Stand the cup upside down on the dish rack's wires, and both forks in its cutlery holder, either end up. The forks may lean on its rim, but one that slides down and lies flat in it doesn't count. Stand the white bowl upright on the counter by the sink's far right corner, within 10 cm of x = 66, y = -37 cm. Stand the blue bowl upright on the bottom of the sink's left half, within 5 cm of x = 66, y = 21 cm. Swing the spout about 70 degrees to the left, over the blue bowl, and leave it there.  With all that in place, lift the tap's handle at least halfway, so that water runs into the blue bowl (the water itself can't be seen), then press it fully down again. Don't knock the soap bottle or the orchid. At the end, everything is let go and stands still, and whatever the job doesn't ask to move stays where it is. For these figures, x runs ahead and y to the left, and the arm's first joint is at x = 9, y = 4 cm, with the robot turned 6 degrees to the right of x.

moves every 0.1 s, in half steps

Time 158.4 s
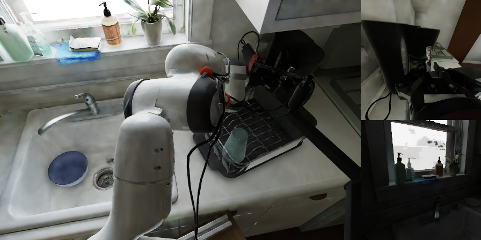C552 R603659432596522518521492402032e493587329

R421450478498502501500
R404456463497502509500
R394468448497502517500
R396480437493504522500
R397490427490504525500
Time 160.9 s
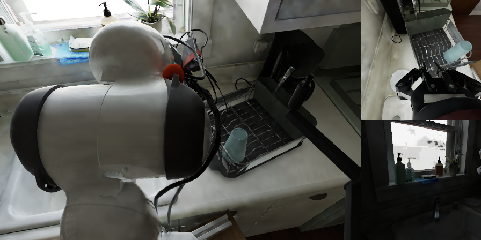C552 R518656402560580509516500401032e480554288

R402532450492500527500
R403534454493500529500
R405536455493500529500
R404538460493500529500
R405540465494498528500
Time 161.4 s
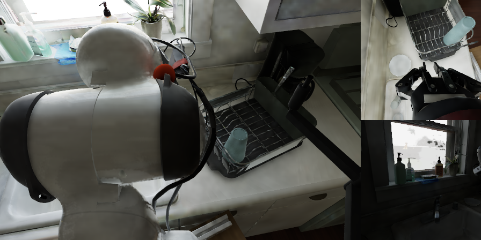C552 R500662398547588506513500401032e478554286

R405542469494498528500
R406548474496498527500
R406552478496498527500
R409554481496498527500
R409558486495498525500
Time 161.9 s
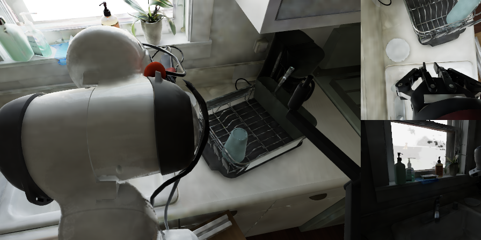C552 R483669395534594504512500401032e476554287

R410558487495498525500
R410558487495498525500
R410558487496498527500
R410556487498498526500
R411556489498498526500
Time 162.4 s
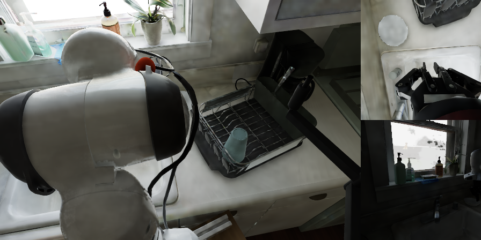C552 R467678394520598502511500401032e474556291

R415560487497498524504
R417566488497498524500
R423568489497498521500
R430576489498498518500
R436584487498498518500
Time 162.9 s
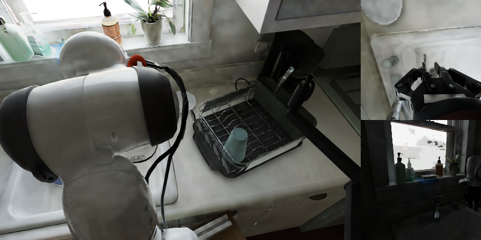C552 R452689394508600501510500401036e471559298

R442586488498498516500
R452592489497498514500
R462596489498498511500
R467598490499498510500
R476602492500498507500
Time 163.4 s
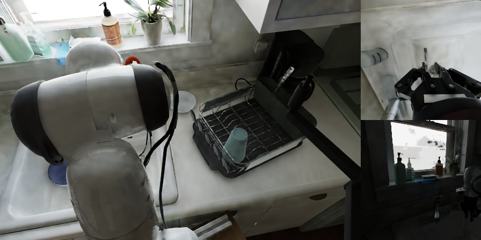C552 R443705392502600500510499400036e467565307

R483604492
R487602492
R488602493
R489598498
R488588501
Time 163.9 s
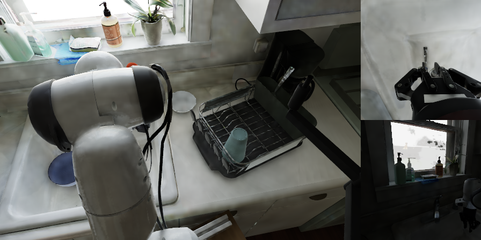C552 R441723390500600499511499401036e465573316

R491572504
R493560504
R494550506
R496542505
R498532504
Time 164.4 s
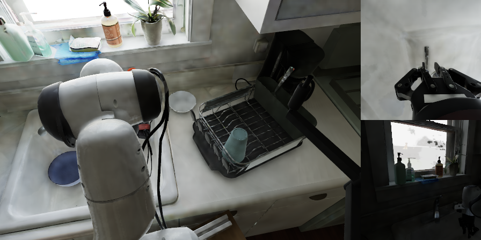C552 R440733390500600499511499401036e463579322

R497526502
R497524502
R498524501
R498522501
R500522500
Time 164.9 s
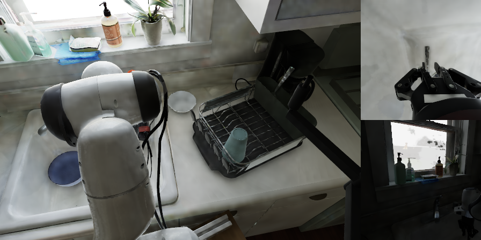C552 R439737390499600499511499401036e462581324

R501522502
R501518502
R501514502
R501508502
R501506502
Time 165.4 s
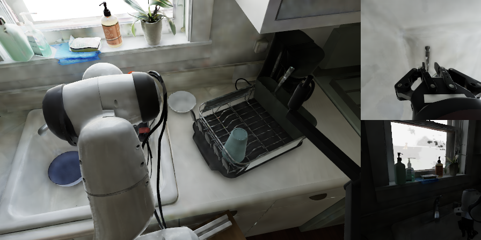C552 R439739390499600499511499401036e461583325

R503504501
R506504501
R506502501
hold
hold
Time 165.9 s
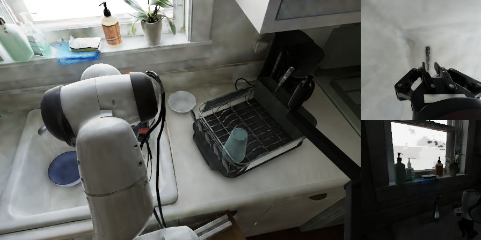C552 R439739390500600500510500401036e460584325

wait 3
R499510498500496500500
R498522497500494500500
R498538497500492500500
R499548498500490500500
R500550500500490500500
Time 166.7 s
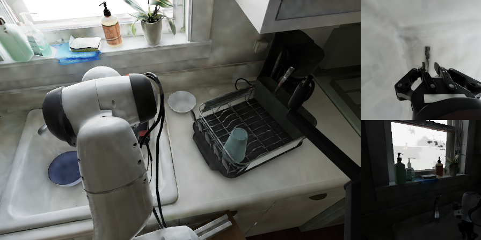C552 R439744389500600500511500401036e460586327

R499540503500490500500
R501534504500492500500
R500526507500492500500
R502522506500492500500
R502520506500494500500
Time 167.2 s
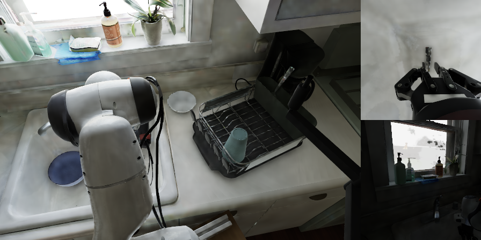C552 R439750389500600499513499401036e459591330

R501518504500494500500
R501518504500494500500
R502516503500494500500
R502516503500494500500
R502512503500494500500
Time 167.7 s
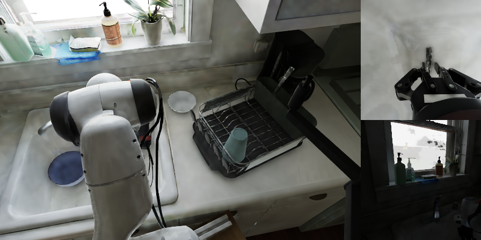C552 R439752389500600499513499401036e458593331

R502508503502494499500
R502504503502494499500
R502502503500494500500
R502502503500494500500
R502500503500494500500
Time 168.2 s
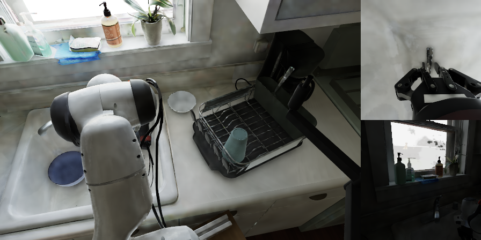C552 R439753390500600500514500401036e458593331

hold
hold
R503502501
hold
hold
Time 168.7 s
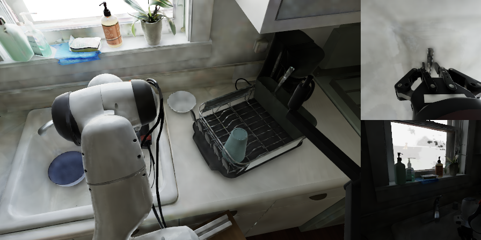C552 R439753390500600500516500401036e459594331

hold
R496500498
R496498498
R497498499500500500464
R499498498500500500464
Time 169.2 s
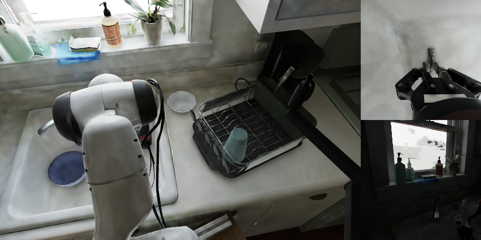C552 R439753390500600500516500401027e459594331

R499500498500500500468
R501500497500500500478
R502500496500500500484
R502500496500500500484
R502500496500500500484
R502500496
R502500496
R502500496
R502500496
R502500496
R502500496
R502500496
R502500496
R502500496
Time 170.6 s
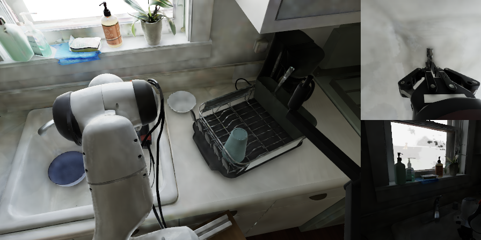C552 R439753390500600500516500401015e459594331

R502500496
R502500496
hold
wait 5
R500484500
R500466500
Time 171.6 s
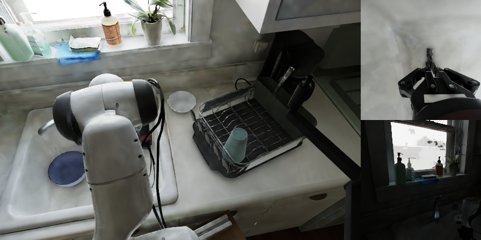C552 R439753389500600500516500401015e459592331

R500432500501500497490
R499396506501500494490
R500356507502500484490
R503326508502500477490
R501358502504502481490
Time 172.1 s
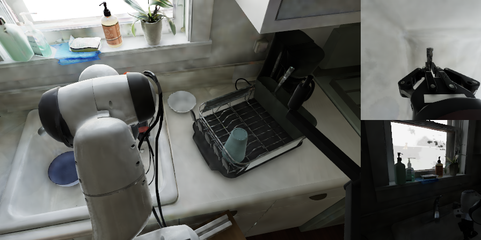C552 R440737391505600500518499402015e459582324

R499354498505502478490
R504350495505504475490
R510336501506504470490
R508320504508504468490
R512312504510504467490
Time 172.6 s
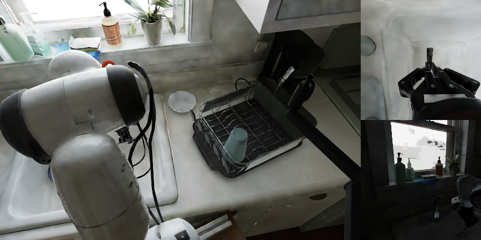C552 R442712391523597502519497402015e458569309

R507358503506504477490
R512360504508504476490
R527360508507504471490
R542346513510502465490
R556336516511502462490
